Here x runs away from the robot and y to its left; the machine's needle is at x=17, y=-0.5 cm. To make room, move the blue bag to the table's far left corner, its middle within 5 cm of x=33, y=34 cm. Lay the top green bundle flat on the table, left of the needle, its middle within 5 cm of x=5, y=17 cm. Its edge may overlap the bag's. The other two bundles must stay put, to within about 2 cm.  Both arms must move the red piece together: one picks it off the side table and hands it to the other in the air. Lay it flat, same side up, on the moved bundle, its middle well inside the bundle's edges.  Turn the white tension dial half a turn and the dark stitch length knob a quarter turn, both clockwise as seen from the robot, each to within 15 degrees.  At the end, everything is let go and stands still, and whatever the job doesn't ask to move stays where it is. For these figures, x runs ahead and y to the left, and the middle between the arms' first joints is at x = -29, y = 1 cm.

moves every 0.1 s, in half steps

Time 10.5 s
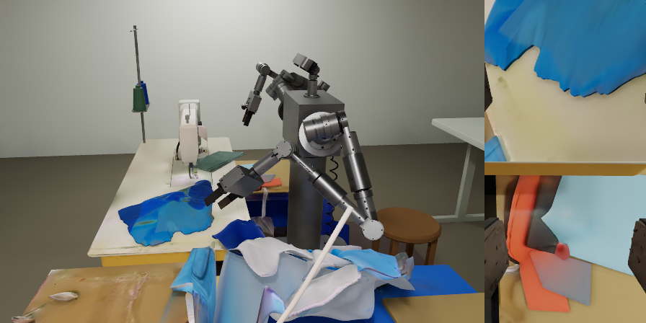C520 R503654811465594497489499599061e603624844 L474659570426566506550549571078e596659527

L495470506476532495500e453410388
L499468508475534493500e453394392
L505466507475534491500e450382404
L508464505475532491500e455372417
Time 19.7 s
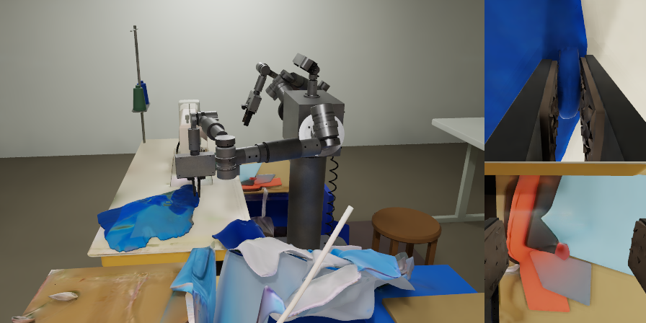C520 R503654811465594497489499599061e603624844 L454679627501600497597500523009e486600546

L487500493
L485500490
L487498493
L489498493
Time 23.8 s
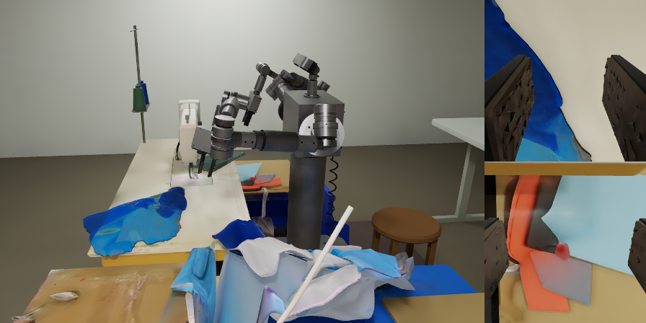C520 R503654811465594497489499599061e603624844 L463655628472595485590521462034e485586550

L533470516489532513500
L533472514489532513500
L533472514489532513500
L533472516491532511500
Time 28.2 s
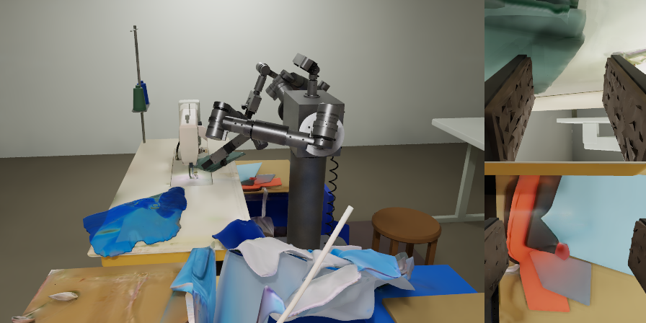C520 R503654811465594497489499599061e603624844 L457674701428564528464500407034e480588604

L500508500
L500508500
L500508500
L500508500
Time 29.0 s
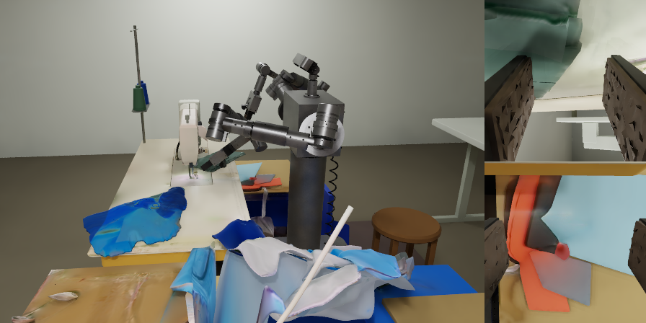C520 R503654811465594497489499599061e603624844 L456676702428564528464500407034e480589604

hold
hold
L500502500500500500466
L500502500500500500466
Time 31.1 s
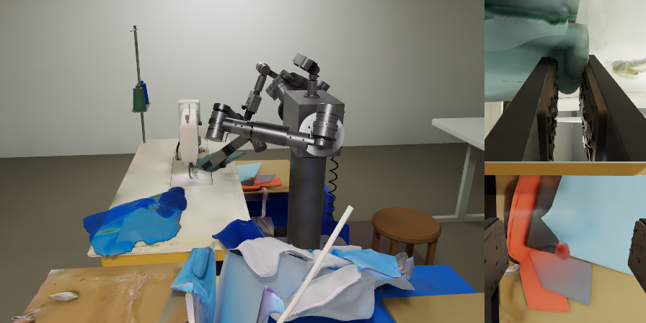C520 R503654811465594497489499599061e603624844 L457676701428564527465500406010e480589604

L555452478499490490491
L559452478498482482491
L552454481500476478491
L550458481501474476491
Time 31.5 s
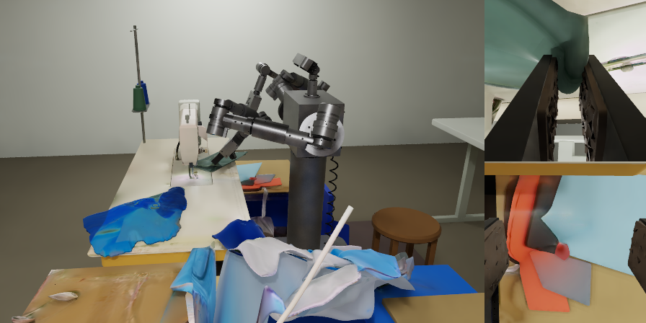C520 R503654811465594497489499599061e603624844 L469667696435574516480503402010e481585605

L550458481499474476491
L552458481499474476491
L552456483500474478491
L552456481500474478491
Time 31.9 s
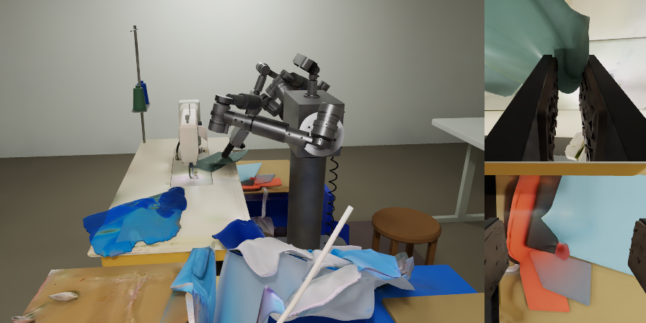C520 R503654811465594497489499599061e603624844 L480658691448585503501504400010e482582607

L554458480501474476491
L552458481501474476491
L552456481499474476491
L552458479499474476491
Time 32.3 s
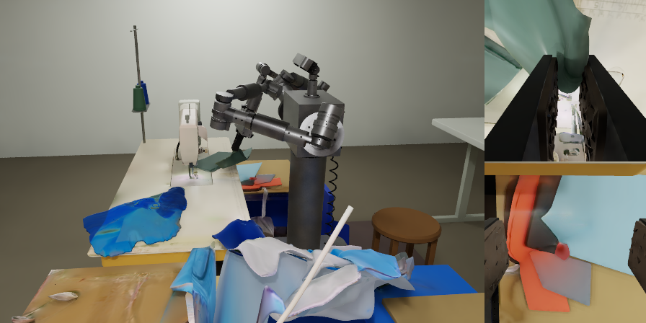C520 R503654811465594497489499599061e603624844 L492649686465594494522502403010e482580608

L552458481501474476491
L529476491499486486491
L506494499
hold
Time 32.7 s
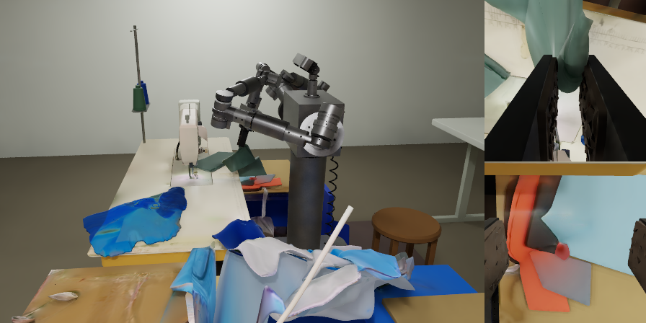C520 R503654811465594497489499599061e603624844 L497645685474596491531500405010e483579608

hold
L493500493e497502490
L477506473504500502491e488508463
L455516447506498503491e480518425
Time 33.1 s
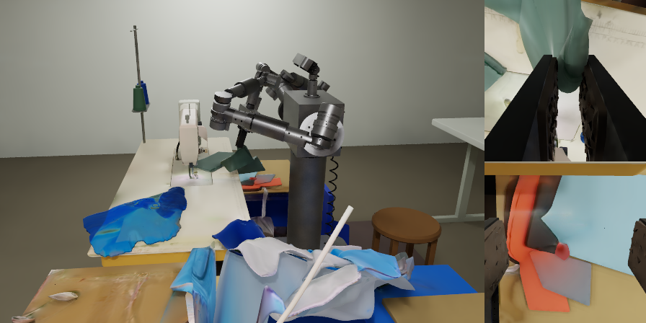C520 R503654811465594497489499599061e603624844 L494646681473596493529501404010e481580602

L440526421506498501491e477528393
L435538395508496501491e482536363
L439550369506494503491e495542343
L451558352504496502491e512544330
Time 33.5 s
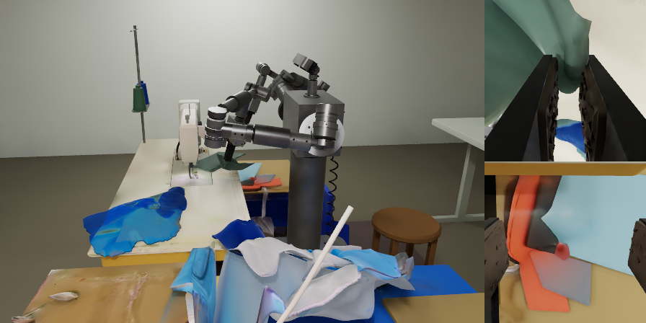C520 R503654811465594497489499599061e603624844 L482655657472596497530506405010e479588573

L471566336500494502491e533544322
L496570333e552538329
L519566339496498498491e569528338
L538560349494498497492e579520360
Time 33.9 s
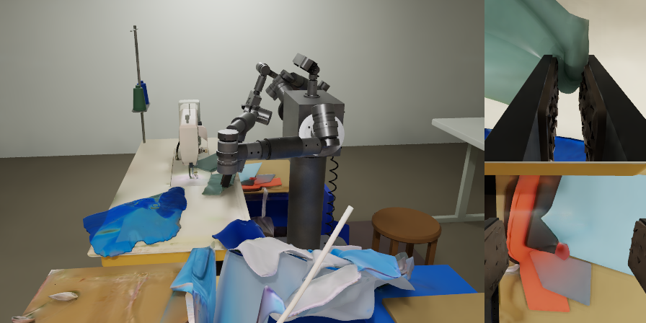C520 R503654811465594497489499599061e603624844 L483668623471596495531504405009e490595539

L552550371494500497492e581510382
L555538395494500495492e574502407
L546526424494500495492e557498436
L527514455e534496465
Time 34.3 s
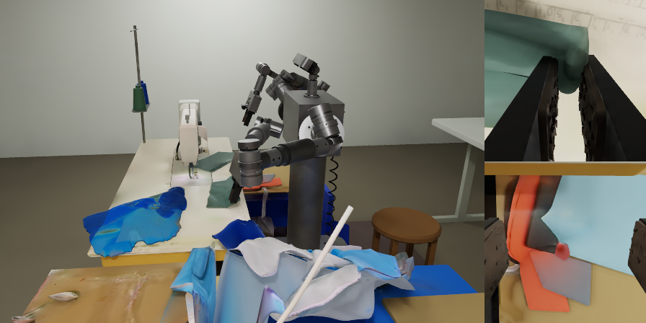C520 R503654811465594497489499599061e603624844 L490674605471595493530502405009e504595521

L514506481e514498485
L507504495
L504504498
L502502498
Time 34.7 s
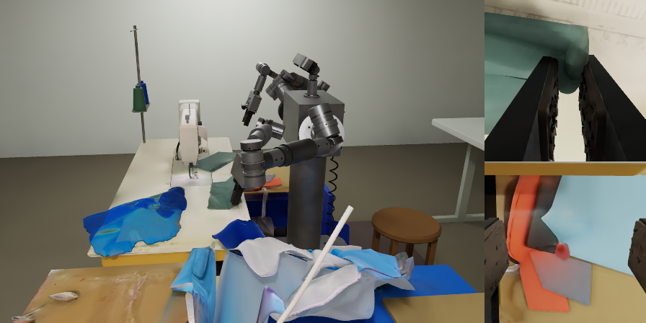C520 R503654811465594497489499599061e603624844 L492675603471595492530501405009e505595519

L502502498
L504502498
L504502498
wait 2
L502502498500500498522
L502502498500500498522
L502500498498500500509
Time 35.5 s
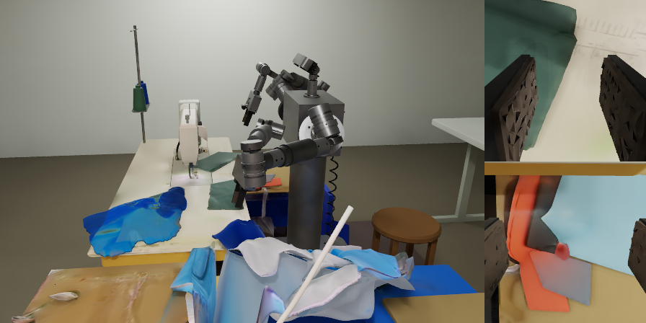C520 R503654811465594497489499599061e603624844 L494676602474596491531500405031e505595519

L500500500
hold
hold
L496470534512504497500
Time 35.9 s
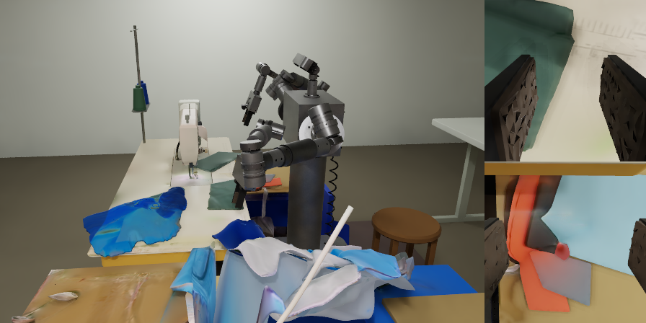C520 R503654811465594497489499599061e603624844 L494675604475596493530501405031e505595520

L495444570524508497500
L491434582526510499500
L494434580526510497500
L494434580526510497500
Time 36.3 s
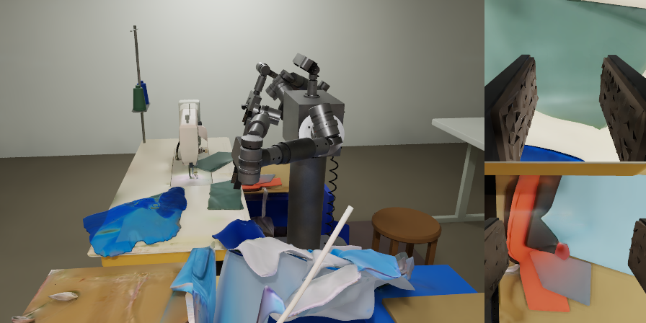C520 R503654811465594497489499599061e603624844 L492662620477596514524519405031e505593520

L494436580526510497500
L493434582526510497500
L494434580526510497500
L496436580526510497500
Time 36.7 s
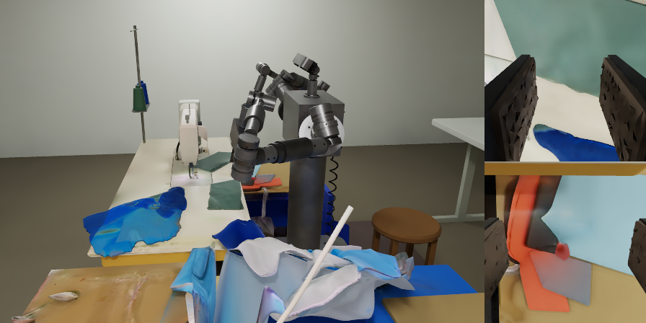C520 R503654811465594497489499599061e603624844 L491648638481592535517538409031e502593523

L496436580526508497500
L496436580526510497500
L496436580526510497500
L496436580526510497500
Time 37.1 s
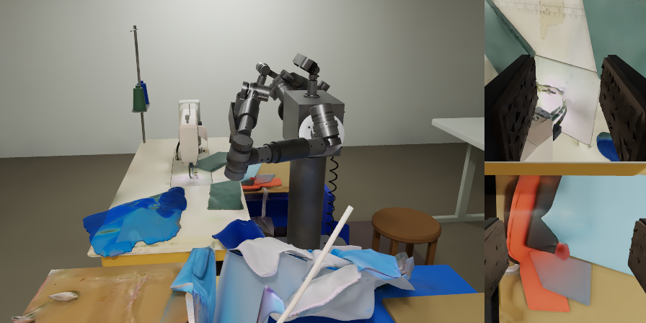C520 R503654811465594497489499599061e603624844 L489633655487583554512555418031e497596528

L496436580526510497500
L496436580526510497500
L496434580526510497500
L499464544514506497500
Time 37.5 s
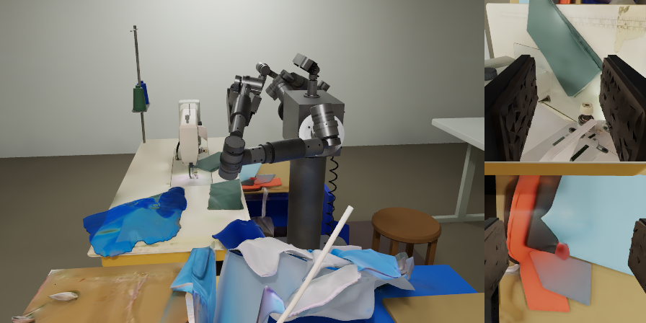C520 R503654811465594497489499599061e603624844 L488620672492572569508570429030e492599534

L503494510
hold
hold
R498504502e500502498
R491516509496506500500e505510490
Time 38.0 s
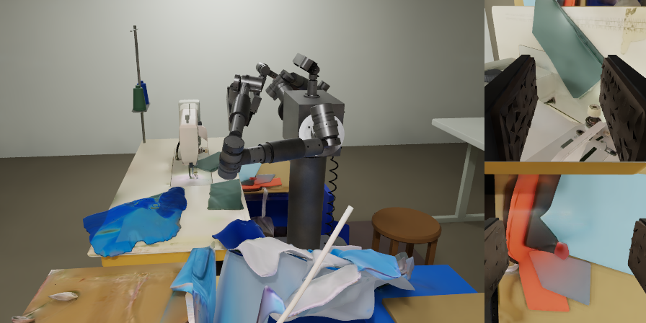C520 R503655812466594497490500600061e603625844 L488619672493571570508570429030e492599535

R486532519492514499500e510520481
R483550526492518499500e517528470
R487572531492522497500e520532460
R493594531492524495500e523536454
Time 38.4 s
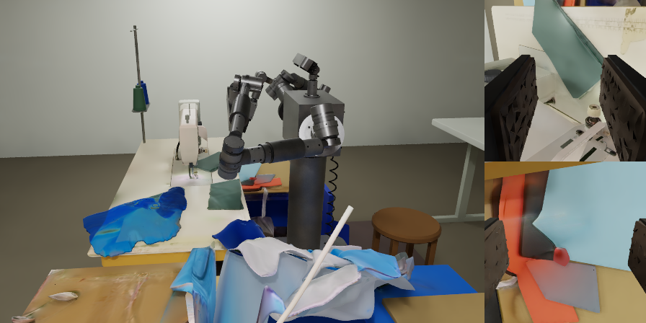C520 R500668818467594497505505600061e607630837 L488619672493571570508570429030e492599535

R501614528493522491500e524538448
R514630520493522487500e522538446
R528642505496518485500e522536442
R537644490498514484500e522532442
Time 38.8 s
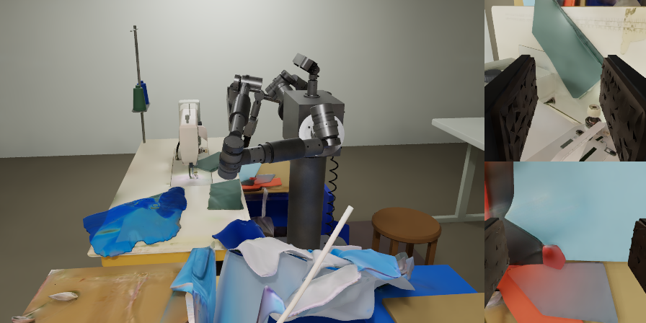C520 R504696821476597498520507598061e611638826 L488619672493571570508570429030e492599535

R545642475500508484500e518530446
R548630463502502484500e516524447
R549614457502500484500e513520455
R543592458501498488500e510514465
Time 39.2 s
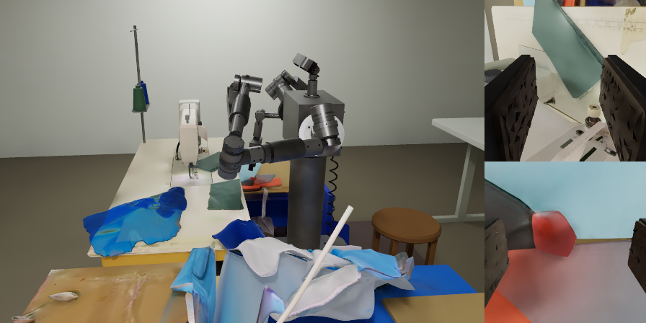C520 R514723814487599499523504597061e614643816 L488619672493571570508570429030e492599535

R534566463501496492500e509508471
R520536478e504506482
R505512490e501504494
hold
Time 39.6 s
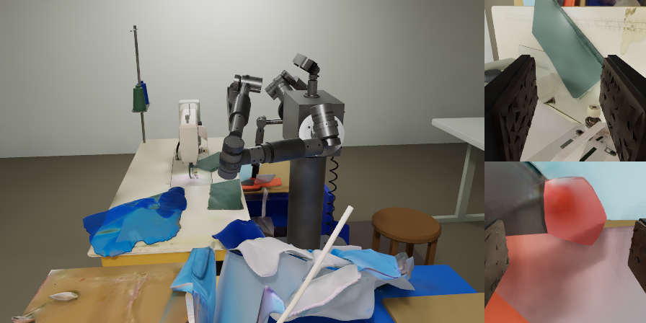C520 R517729810490599499522503598061e615644813 L488619672493571570508570429030e492599535

hold
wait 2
R500504500500500498495
R500506500500500498495
R498506502500500500490
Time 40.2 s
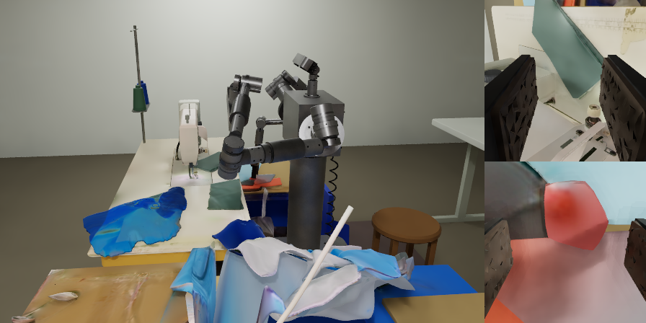C520 R517730810490599499521503598054e615645813 L488619672493571570508570429030e492599535

R500506502500500500490
R500506502
R498506502
R498506502
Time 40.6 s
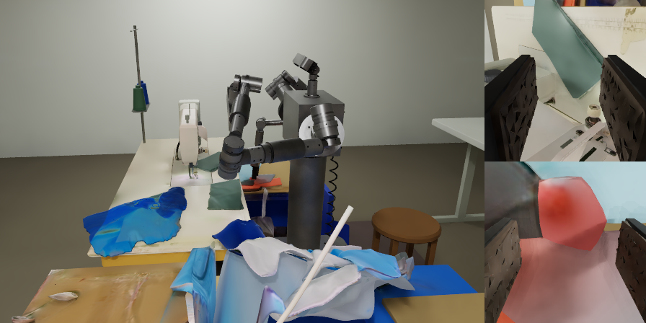C520 R517732810491600499522503598048e614645813 L488619672493571570508570429030e492599535

R498506502
R500506502
R500506500500502500500
R500506500
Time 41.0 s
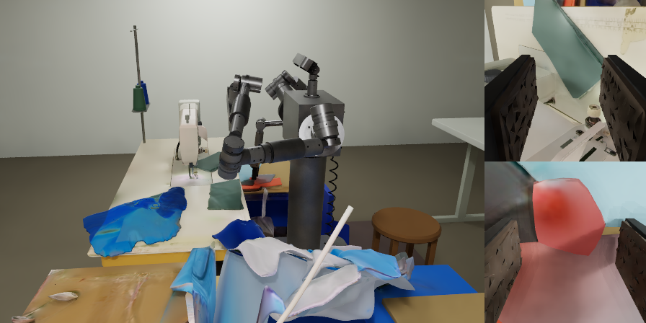C520 R517733811491600500522502598048e614646813 L488619672493571570508570429030e492599535

R498506500
R498506500
R498508500
R500508500
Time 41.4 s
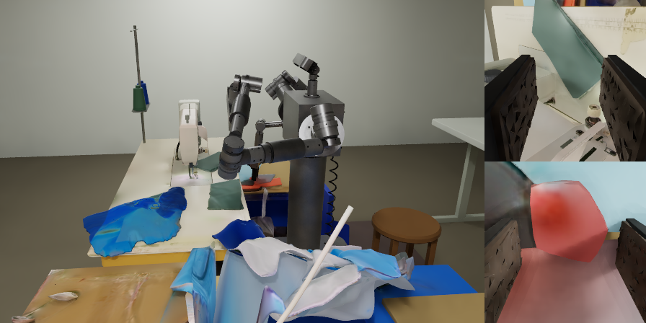C520 R517734811491600500522502597048e614646813 L488619672493571570508570429030e492599535

R500506500
R498506500
R500500500
R500500500
hold
R500500500
R502496500
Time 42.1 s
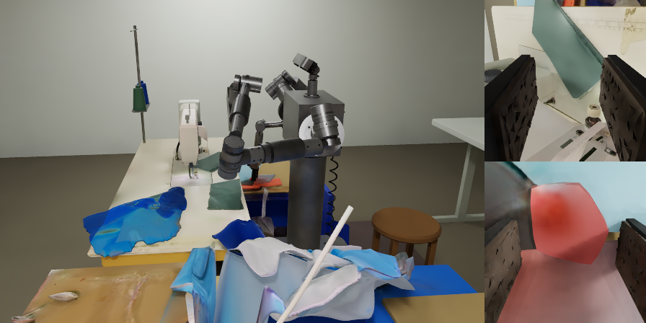C520 R517735811490600500522502597048e614646813 L488619672493571570508570429030e492599535

R502496500
hold
hold
R500500500500500500495
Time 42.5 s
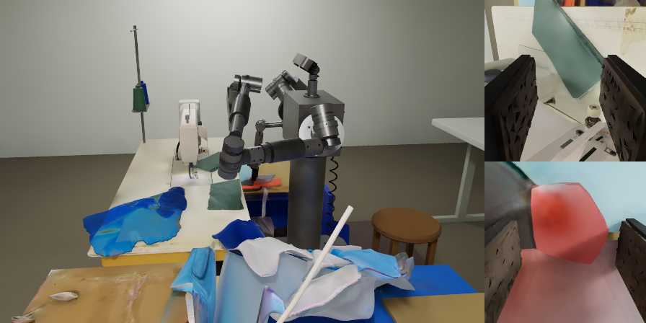C520 R517735811490600500522502597046e614646813 L488619672493571570508570429030e492599535

R500500500500500500495
R500500500500500500494
R500500500500500500494
R500500500500500500494
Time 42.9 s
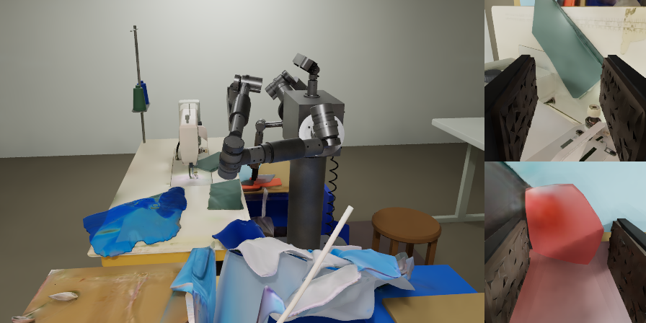C520 R517735811490600500522502597038e614646813 L488619672493571570508570429030e492599535

R500500500500500500494
R500500500500500500494
R500500500500500500494
hold
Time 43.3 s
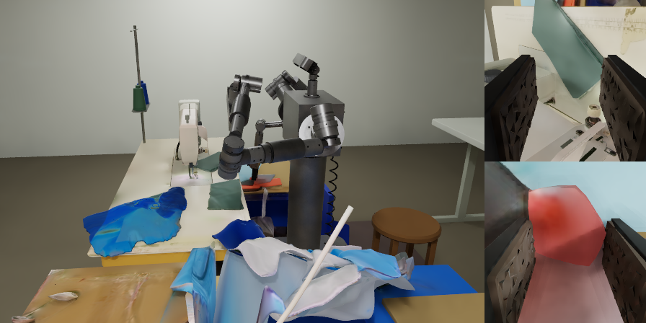C520 R517734811490600500522502597034e614646813 L488619672493571570508570429030e492599535

hold
hold
R500500500500500500507
hold
hold
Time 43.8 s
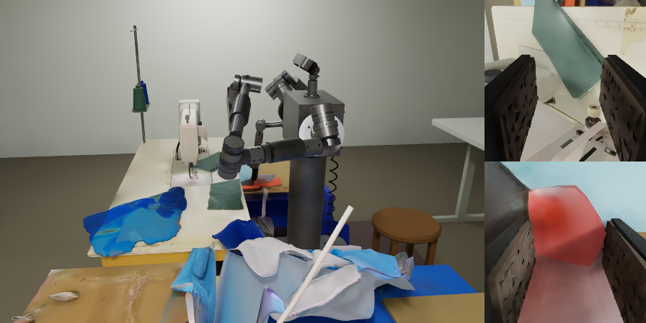C520 R517734811490600500522502597034e614646813 L488619672493571570508570429030e492599535

hold
R500456500500496500500
R498414500500490500500
R496404498502478500500
R496404498502468500500
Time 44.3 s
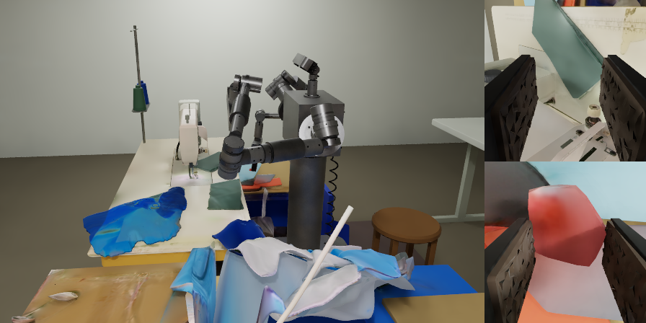C520 R516718810490599499511502599034e613641819 L488619672493571570508570429030e492599535

R496406498502466502500
R496406498502466502500
R498406496502466500500
R496406496502466500500
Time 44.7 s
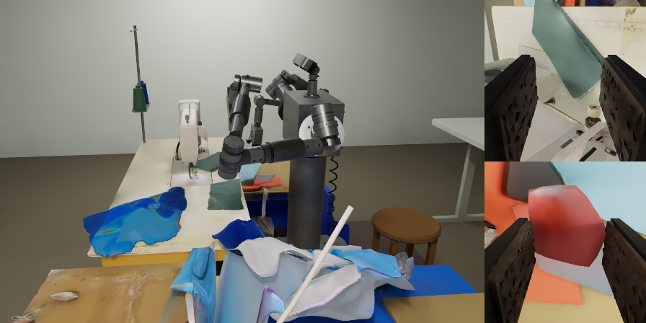C520 R515697809490599497485501599034e610634832 L488619672493571570508570429030e492599535

R494408495502466500500
R492408495502466502500
R488414485502464502500
R482420476502466502500
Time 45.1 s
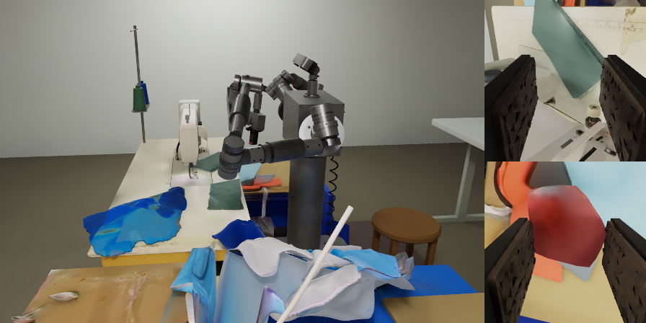C520 R514678806490599495459500591034e599629845 L488619672493571570508570429030e492599535

R476426463497466506500
R471430455495466508500
R464436444495466508500
R458440437495464510500
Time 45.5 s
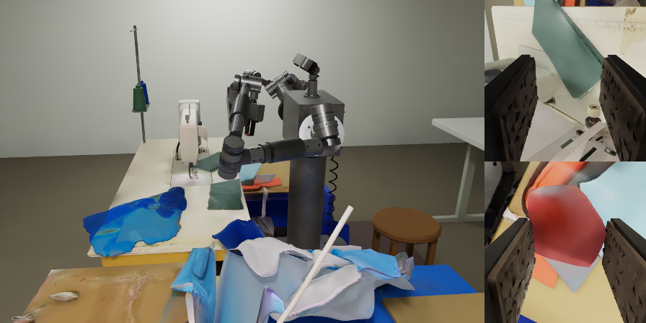C520 R507664795487599489438501578034e576625860 L488619672493571570508570429030e492599535

R459444435493464509500
R459444433493466509500
R461442434495466510500
R461442435495466508500
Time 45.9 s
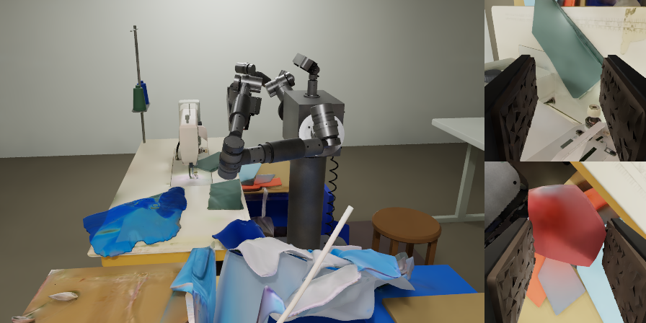C520 R499651781485597480420500560034e550612870 L488619672493571570508570429030e492599535

R478468463498480504500
R495492493
R500500500
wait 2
R494496499e500492500
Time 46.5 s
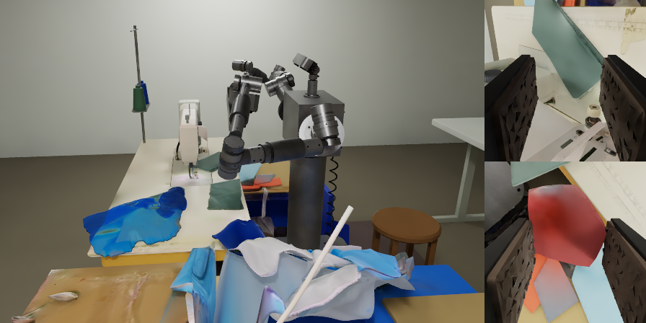C520 R497649778485597479417500556034e543604871 L488619672493571570508570429030e492599535

R482488500502500504500e502468502
R468476499503498510500e502436504
R454466493505496513500e496406500
R442458480504492515500e481380492
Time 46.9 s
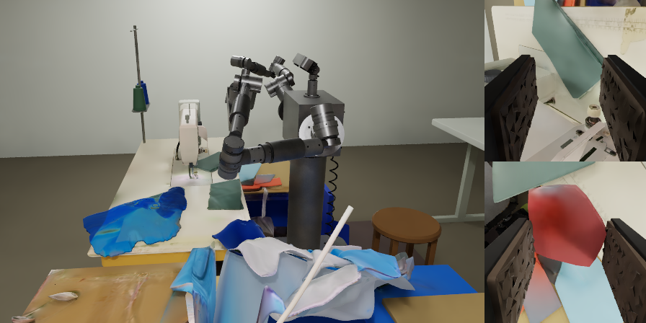C520 R488642776478596480416492553034e541589871 L488619672493571570508570429030e492599535

R436456461504484515500e466368480
R435460435503478514500e443362464
R440468401499470512500e421368447
R453480370495464510500e398382433
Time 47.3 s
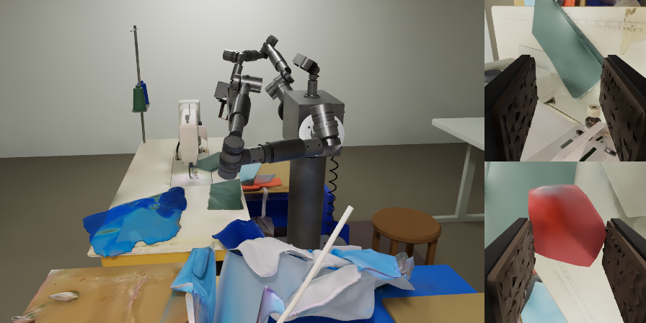C520 R474634758472592474409482536034e527562862 L488619672493571570508570429030e492599535

R472492344487460505500e380408419
R495502322480456498500e369440412
R518512313477458492500e359472407
R538508311471460489500e363500407
